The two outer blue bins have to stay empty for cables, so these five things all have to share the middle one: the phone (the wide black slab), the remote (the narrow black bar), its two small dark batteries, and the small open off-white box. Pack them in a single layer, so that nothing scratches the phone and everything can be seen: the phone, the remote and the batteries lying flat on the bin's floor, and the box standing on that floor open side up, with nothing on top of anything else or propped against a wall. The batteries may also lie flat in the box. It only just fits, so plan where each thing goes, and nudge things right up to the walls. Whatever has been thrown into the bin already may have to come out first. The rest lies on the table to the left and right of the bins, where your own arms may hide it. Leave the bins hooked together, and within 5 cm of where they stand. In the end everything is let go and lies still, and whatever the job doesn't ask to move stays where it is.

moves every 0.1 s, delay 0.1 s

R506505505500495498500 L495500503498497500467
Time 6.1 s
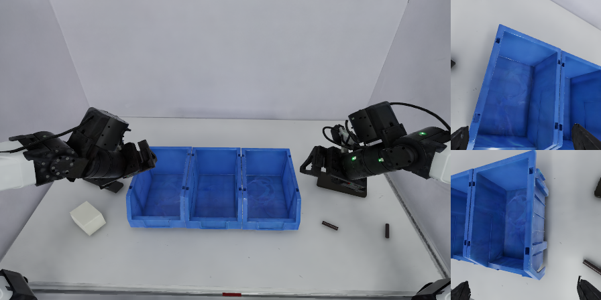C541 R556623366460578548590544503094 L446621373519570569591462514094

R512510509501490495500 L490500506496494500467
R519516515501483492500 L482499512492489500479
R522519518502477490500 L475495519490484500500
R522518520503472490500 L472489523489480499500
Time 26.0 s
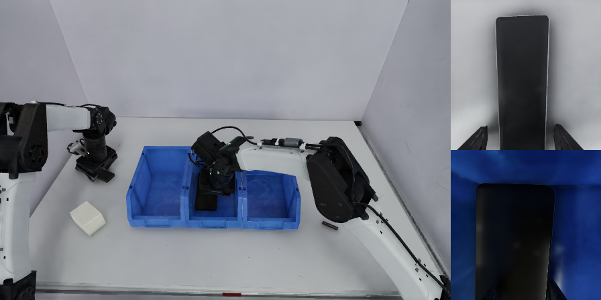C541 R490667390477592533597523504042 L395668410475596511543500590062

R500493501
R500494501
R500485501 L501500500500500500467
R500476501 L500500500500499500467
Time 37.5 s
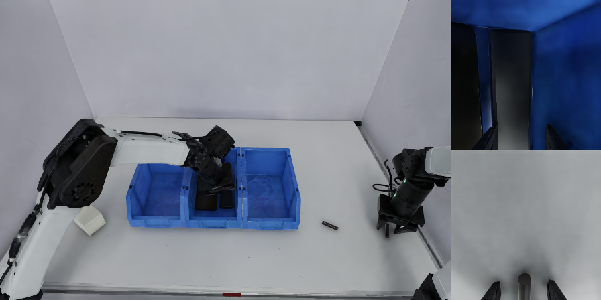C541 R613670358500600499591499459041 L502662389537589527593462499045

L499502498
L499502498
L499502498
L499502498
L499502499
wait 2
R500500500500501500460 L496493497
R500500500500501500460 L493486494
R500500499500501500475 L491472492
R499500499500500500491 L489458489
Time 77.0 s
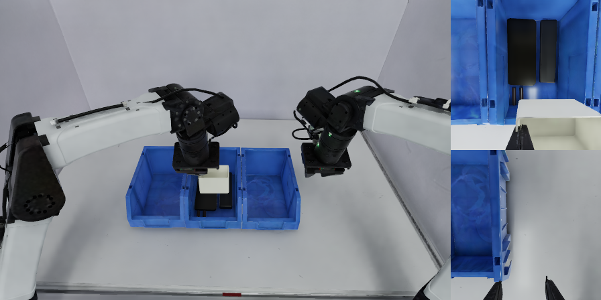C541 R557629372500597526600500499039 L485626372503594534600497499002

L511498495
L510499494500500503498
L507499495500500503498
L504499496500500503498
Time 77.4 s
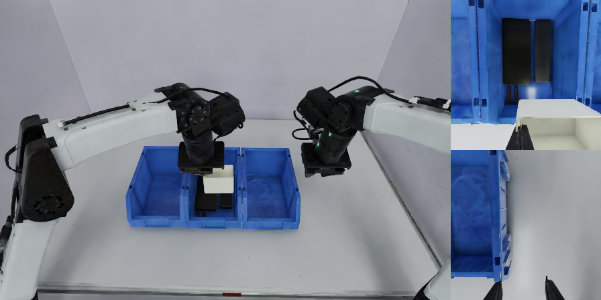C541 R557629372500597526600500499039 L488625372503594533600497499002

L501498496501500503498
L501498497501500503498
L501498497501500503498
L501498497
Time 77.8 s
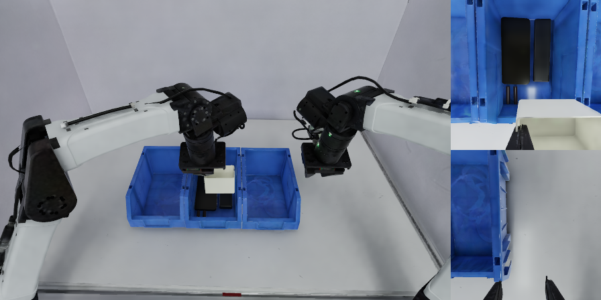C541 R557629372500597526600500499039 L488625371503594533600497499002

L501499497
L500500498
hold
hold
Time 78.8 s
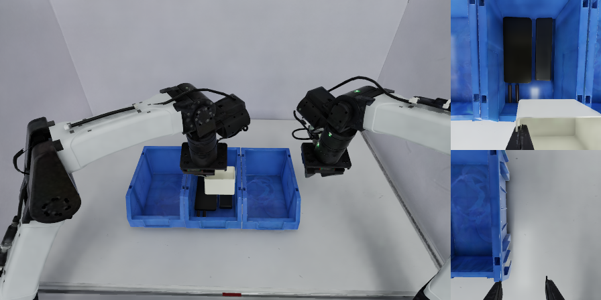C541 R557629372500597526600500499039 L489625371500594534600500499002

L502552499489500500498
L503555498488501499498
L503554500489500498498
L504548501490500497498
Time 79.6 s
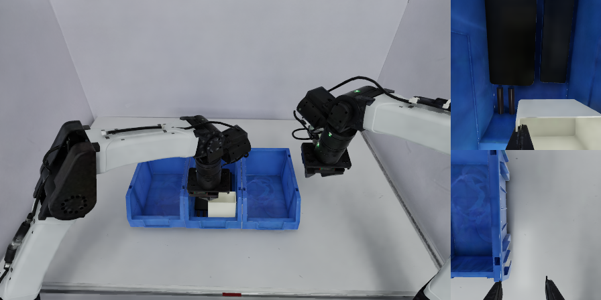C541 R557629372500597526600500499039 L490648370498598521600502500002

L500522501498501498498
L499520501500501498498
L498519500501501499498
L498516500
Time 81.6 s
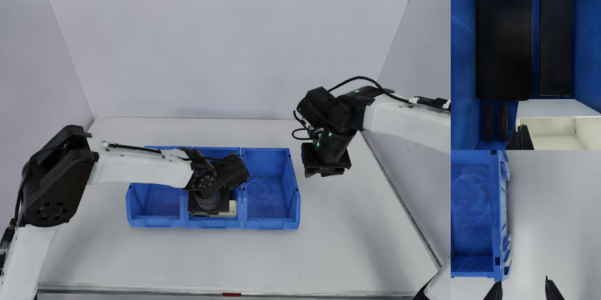C541 R557629372500597525600500499039 L491658369502591542600498499002

L495502498
L496502499499500502514
L496502498499500502512
L497502498499500501510
L502499501
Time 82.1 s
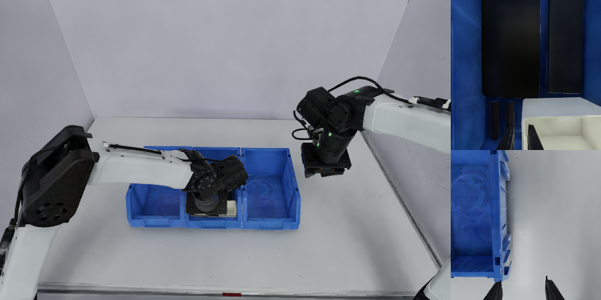C541 R557629372500597525600500499039 L488659368499591540600502500014

L505497503
L506497502
L506497502
L506497502
L505489499
L505481494
L504463489
L504445484
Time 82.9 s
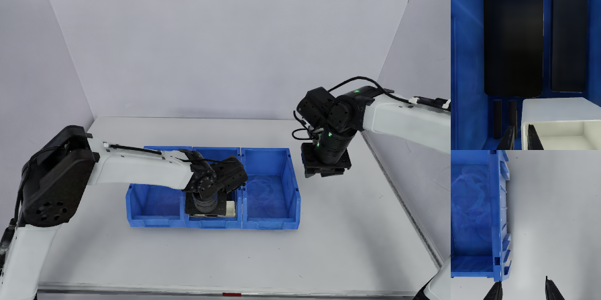C541 R557629372500597525600500499039 L488659368498592540600502500014

L502423481501500497500
L498410480501500496500
L493431485501499498526
L476455492498499500526
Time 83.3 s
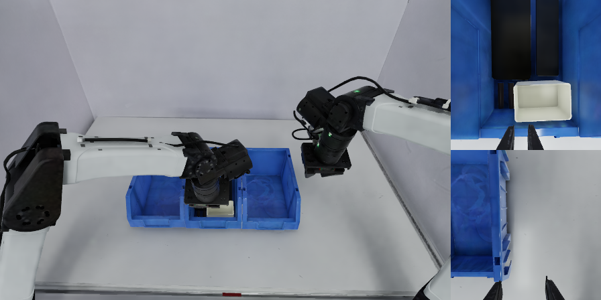C541 R557629372500597525600500499039 L490641364501591541600499498018

L462477499496499502516
L453484504494499503500
L460486505495500502500
L462487507495501500500
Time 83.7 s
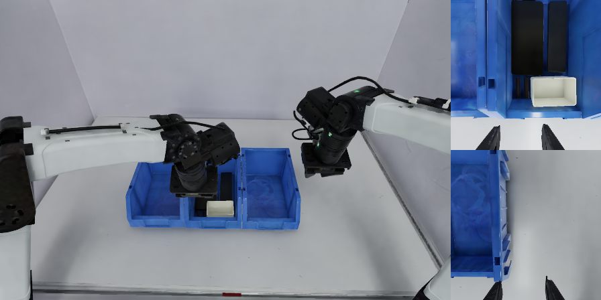C541 R557629372500597525600500499039 L481633364499592539600500500039

L462491505495502500500
L456495506493503500500
L464493507495502499500
L465492508495503498500
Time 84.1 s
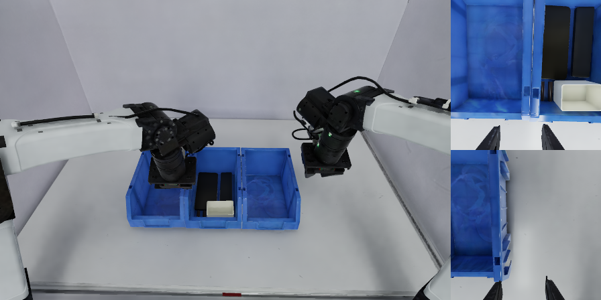C541 R557629372500597525600500499039 L469631367498594535600502502039

L467493506495504498500
L465495506494504499500
L472494505496503498500
L478494502496504498500
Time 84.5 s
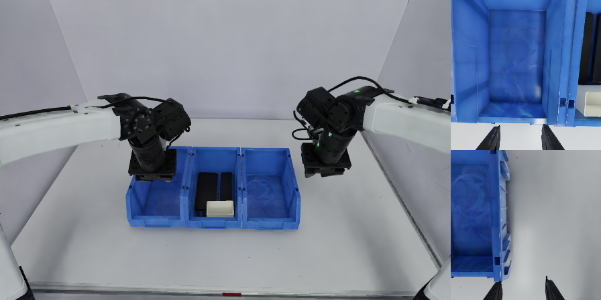C541 R557629372500597525600500499039 L458630371498595531600502503039

L482495499496504499500
L482496500496504499500
L481496500497503499500
L484496498497503499500
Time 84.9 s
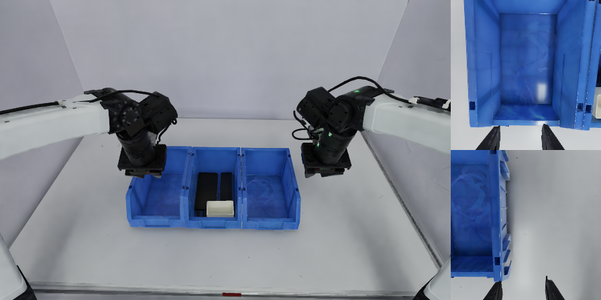C541 R557629372500597525600500499039 L452629373498596529600502501039

L488495497497502498500
L490495497497502498500
L490496498497502498500
L489496498498502498500
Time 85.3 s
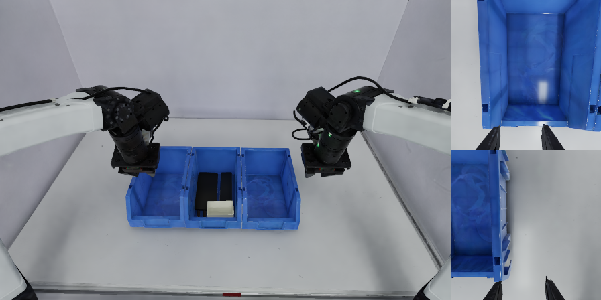C541 R557629372500597525600500499039 L449629374498596528600502501039

L490495498498502498500
L493495496
L496495496
L498496495
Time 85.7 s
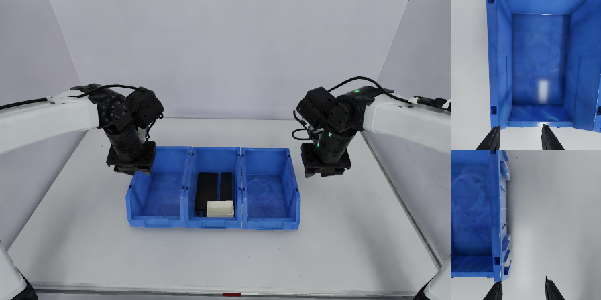C541 R557629372500597525600500499039 L446629375498596527600501500039

L499496495
L498496495
L498496495
L498497496
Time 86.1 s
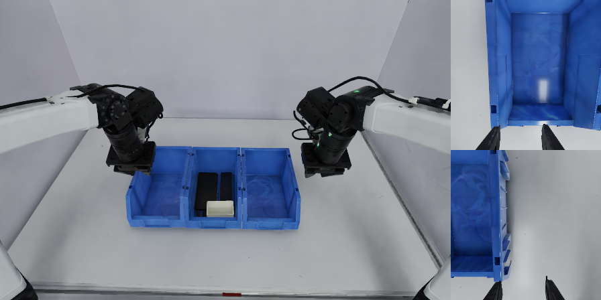C541 R557629372500597525600500499039 L446629374499597526600501499039

L498498497
hold
L500502499
hold
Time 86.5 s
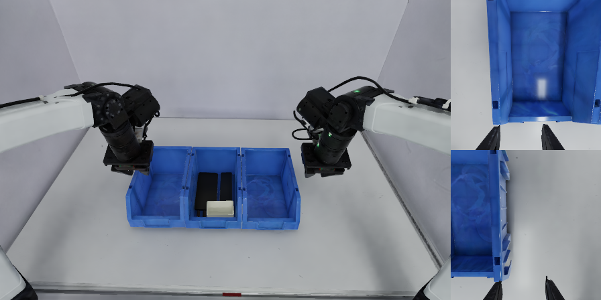C541 R557629372500597525600500499039 L446628373501597526600500499039

hold
hold
hold
hold
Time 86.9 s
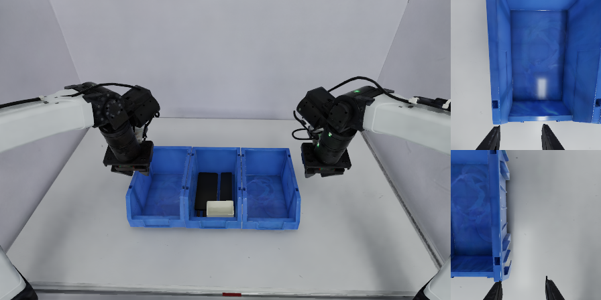C541 R557629372500597525600500499039 L446628373501597525600500499039

hold
hold
hold
hold
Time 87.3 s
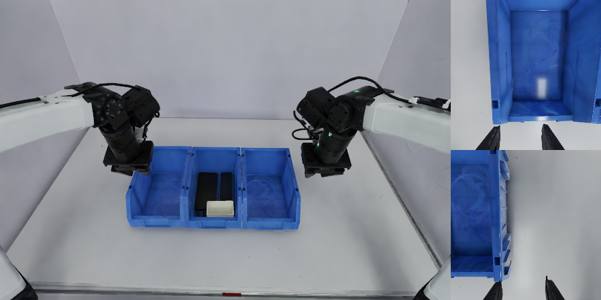C541 R557629372500597525600500499039 L446628373501597525600500499039

hold
hold
hold
hold
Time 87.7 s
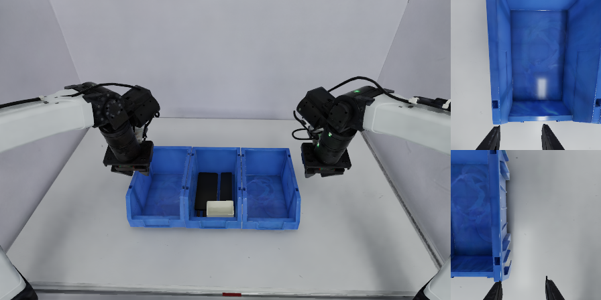C541 R557629372500597525600500499039 L446628373501597525600500499039

done
